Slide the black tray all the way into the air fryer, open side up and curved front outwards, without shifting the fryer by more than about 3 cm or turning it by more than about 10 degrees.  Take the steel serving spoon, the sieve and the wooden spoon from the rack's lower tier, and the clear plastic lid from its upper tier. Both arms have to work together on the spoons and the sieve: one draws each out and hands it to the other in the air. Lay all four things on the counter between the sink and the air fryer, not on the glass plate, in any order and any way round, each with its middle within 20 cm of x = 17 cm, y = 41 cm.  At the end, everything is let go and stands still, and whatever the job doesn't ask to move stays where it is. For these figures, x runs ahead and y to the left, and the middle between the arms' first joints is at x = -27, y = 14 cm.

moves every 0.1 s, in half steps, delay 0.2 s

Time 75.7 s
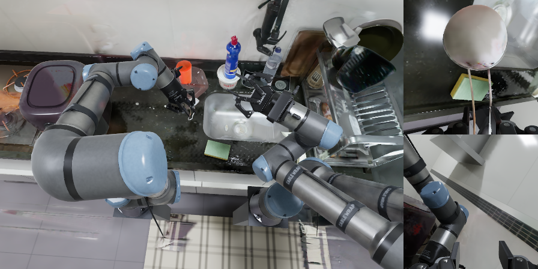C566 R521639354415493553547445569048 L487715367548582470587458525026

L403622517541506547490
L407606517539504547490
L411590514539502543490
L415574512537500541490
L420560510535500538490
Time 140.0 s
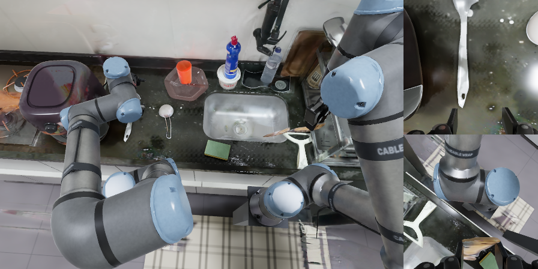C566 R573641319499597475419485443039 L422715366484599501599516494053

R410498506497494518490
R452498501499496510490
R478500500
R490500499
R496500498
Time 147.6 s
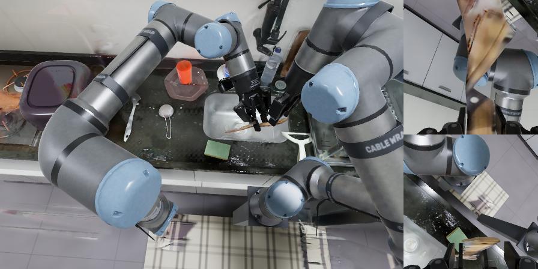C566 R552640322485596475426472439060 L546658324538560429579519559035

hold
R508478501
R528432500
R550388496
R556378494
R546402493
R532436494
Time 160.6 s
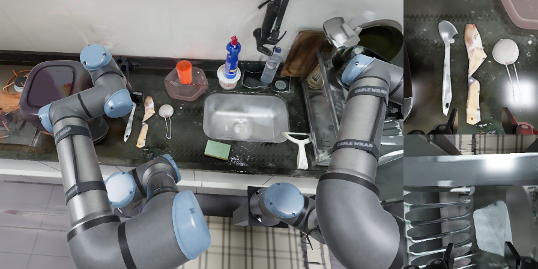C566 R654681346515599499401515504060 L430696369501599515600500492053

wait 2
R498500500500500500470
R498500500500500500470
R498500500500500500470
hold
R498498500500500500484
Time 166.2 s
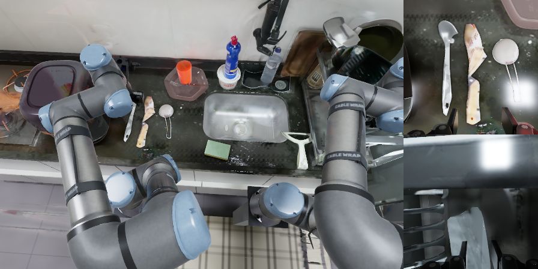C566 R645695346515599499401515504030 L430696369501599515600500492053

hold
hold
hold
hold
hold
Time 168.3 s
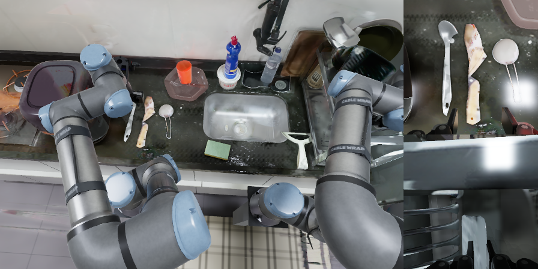C566 R651693346515599499401515504016 L430696369501599515600500492053

R510498499
R510498499
R510498499
R510498499
R508498499
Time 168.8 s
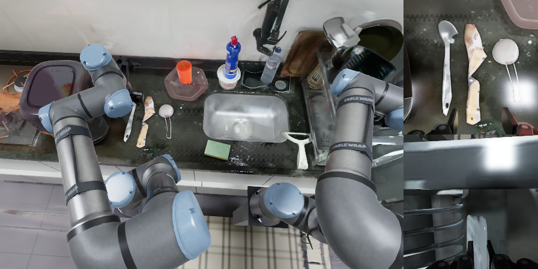C566 R653693346515599499401515504016 L430696369501599515600500492053

R508500501
R508500501
R508500501
R508498499
R508498499
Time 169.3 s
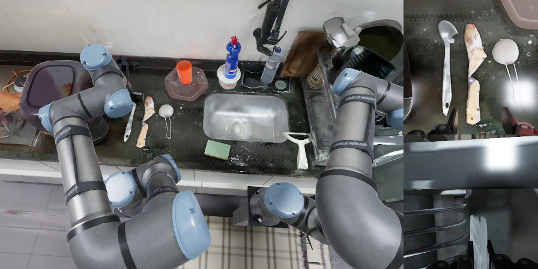C566 R654693346515599499401515504016 L430696369501599515600500492053

R508498499
R508500499
R506500500
R504500500
R502500500500500500484
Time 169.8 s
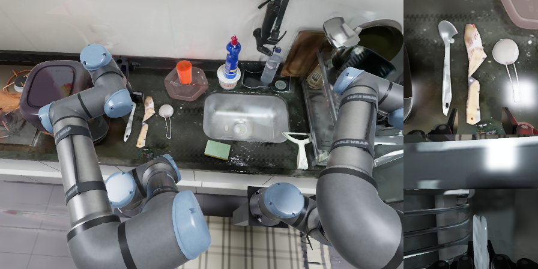C566 R655692346515599499401515504016 L430696369501599515600500492053

R502500500500500500484
R502500500500500500484
hold
hold
hold
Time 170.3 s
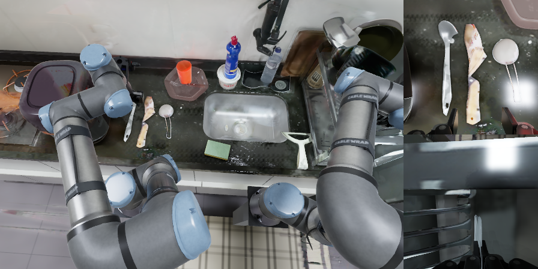C566 R655692346515599499401515504004 L430696369501599515600500492053

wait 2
R484454503502498500497
R468408504506498500497
R438382508520492499497
R413368512534486498497
R395376513546480497497
R383386514554476494497
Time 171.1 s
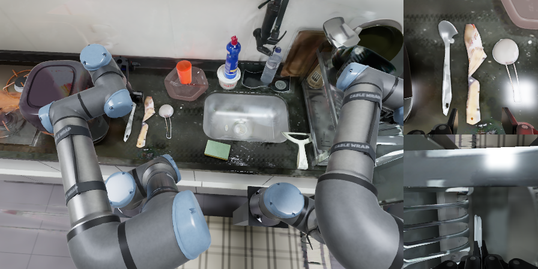C566 R651682346516599504401515503003 L430696369501599515600500492053

R379398515558474494497
R375404515562472494497
R375408515562472494497
R375408515564472493497
R375408515564472493497
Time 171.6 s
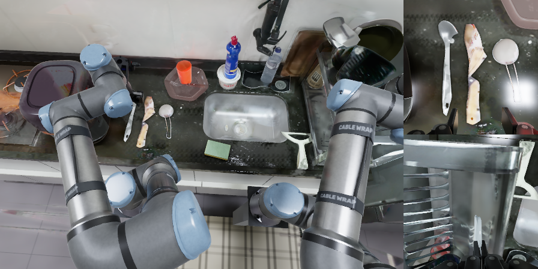C566 R634665349516592535402519495003 L430696369501599515600500492053

R375408515564472495497
R373408515564472495497
R373408515562472496497
R405432511548480497497
R434454505532486498497
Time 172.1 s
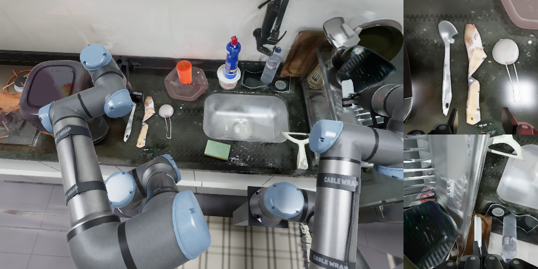C566 R615651352512575565404525488003 L430696369501599515600500492053

R464476503518492501497
R482490499510496499497
R492496501
R496500500
hold
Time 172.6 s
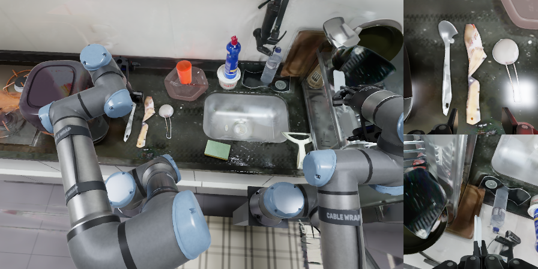C566 R607645352508565575405528486003 L430696369501599515600500492053

hold
hold
hold
hold
hold
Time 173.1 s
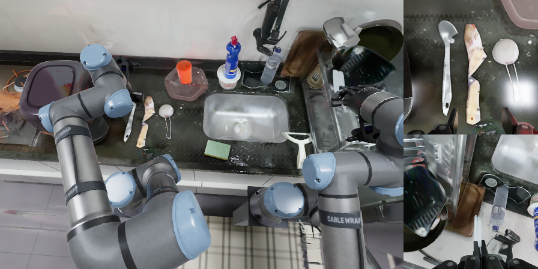C566 R607645352508565576405528486003 L430696369501599515600500492053

R496502506498500502497
R486506523499500508497
R467512550497500514497
R444520582498500524497
R414532614496498532497
R384548641495498542497
R353568661492498551497
R322588671486498557497
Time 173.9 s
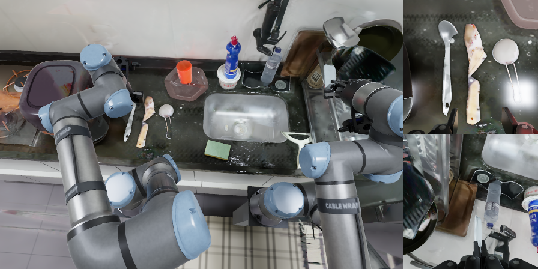C566 R599648363501566575403518486003 L430696369501599515600500492053

R353574633489498545497
R329590630483498549497
R304608626480498552497
R341590598483500541497
R308612594477500548497
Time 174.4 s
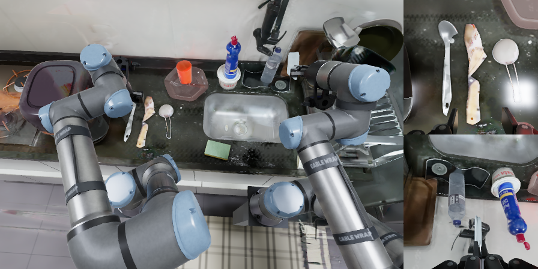C566 R576660386482569570402491485003 L430696369501599515600500492053

R283634584471500550497
R322610561475500542497
R295634551469500544497
R278652532463502547497
R321624519468500536497
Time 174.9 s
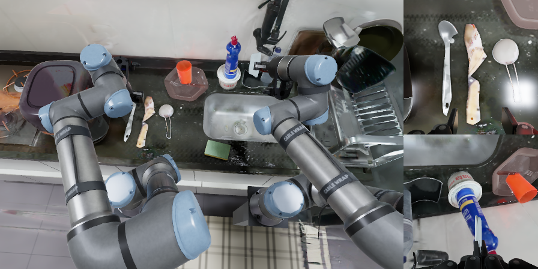C566 R550676399467571563406467487003 L430696369501599515600500492053

R302642502463502539497
R294656481459502539497
R336626478466502530497
R327640460460502531497
R329646442458502531497
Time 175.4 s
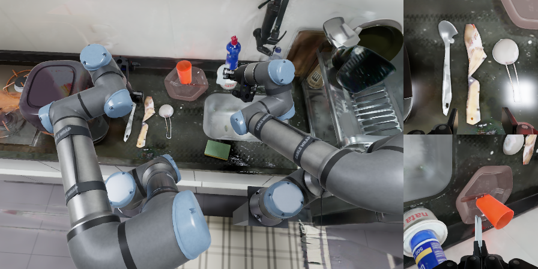C566 R520697402452572550415447496003 L430696369501599515600500492053

R326656424454502529497
R333658412452502527497
R351648406454502523497
R375628409459502519497
R404604419465502515497
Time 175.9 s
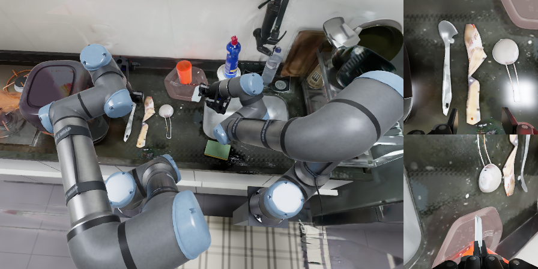C566 R492721392440573532426434512003 L430696369501599515600500492053

R431576437475502510497
R457548459484502507497
R476528476490500505497
R487514487
R493506492
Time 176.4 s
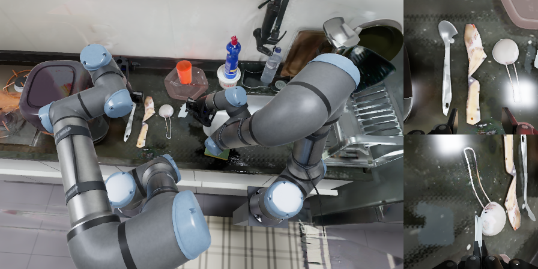C566 R480734382436573522430432523003 L430696369501599515600500492053

R496502494
R496500496
hold
hold
hold
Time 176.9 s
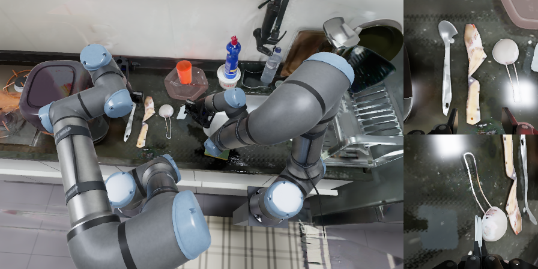C566 R480735381435573521431432523003 L430696369501599515600500492053

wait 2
R502512502
R502524502
R502536502
R502536502
R502528502500500500525
R502518502500500500525
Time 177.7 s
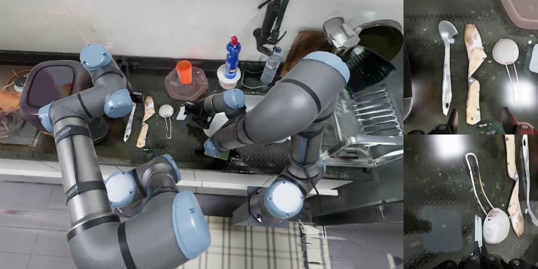C566 R479737381435573521431432523003 L430696369501599515600500492053

R502510500500500500525
R502504500500500500525
R502502500500500500513
hold
hold
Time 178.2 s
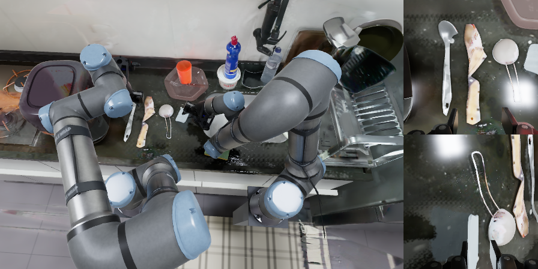C566 R479740381435573521431432523028 L430696369501599515600500492053

hold
hold
hold
hold
hold
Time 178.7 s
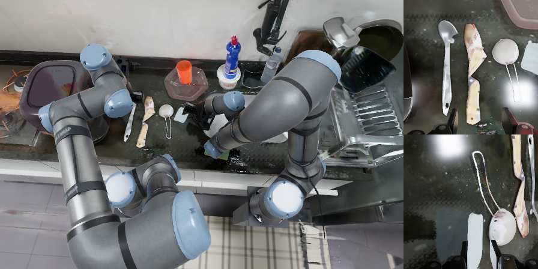C566 R479740381435573521431432523029 L430696369501599515600500492053

R508506497
R518512495
R526518492
R533522490
R537522487
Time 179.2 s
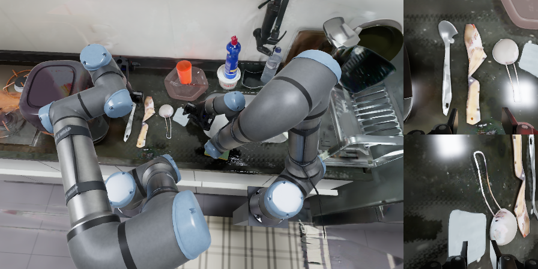C566 R481741381435573521431432523029 L430696369501599515600500492053

R539522487
R541512485
R543502485
R543492485
R533488490
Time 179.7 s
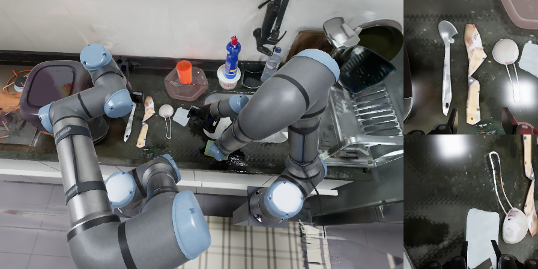C566 R486743379435573521431432523029 L430696369501599515600500492053

R528446492
R522406492
R520370495
R518344495
R518332493
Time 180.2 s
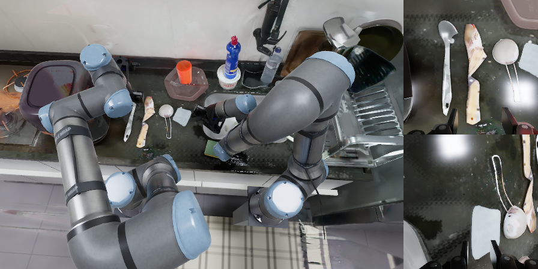C566 R491736377435573521431432523029 L430696369501599515600500492053

R516324495
R512364495
R508404497
R506444498
R502470500
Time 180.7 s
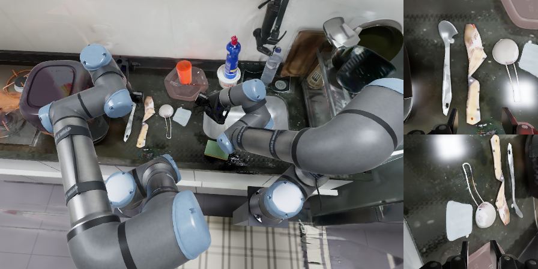C566 R493715377435573521431432523029 L430696369501599515600500492053

R500484500
R500492500
R498496500
R498498502
hold
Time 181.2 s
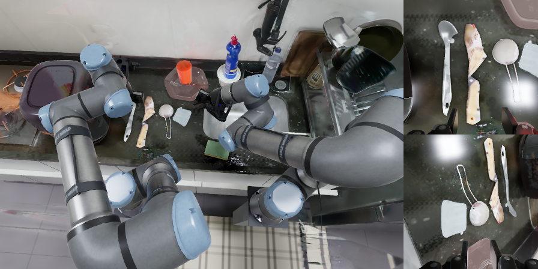C566 R494710376435573521431432523029 L430696369501599515600500492053

hold
hold
hold
hold
hold
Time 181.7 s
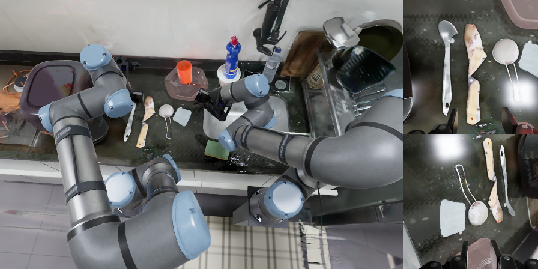C566 R494710377435573521431432523029 L430696369501599515600500492053

hold
hold
hold
hold
hold
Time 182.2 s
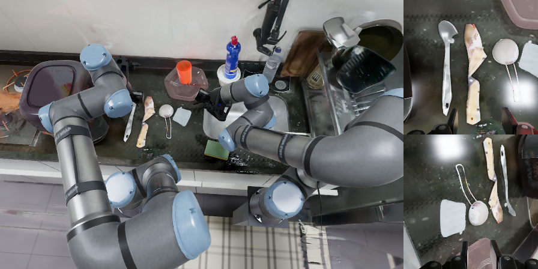C566 R493710377435573521431432523029 L430696369501599515600500492053

hold
hold
hold
hold
hold
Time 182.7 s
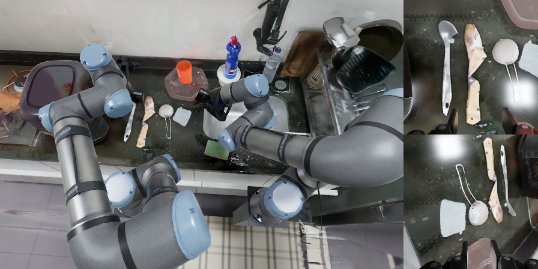C566 R493710377435573521431432523029 L430696369501599515600500492053

done
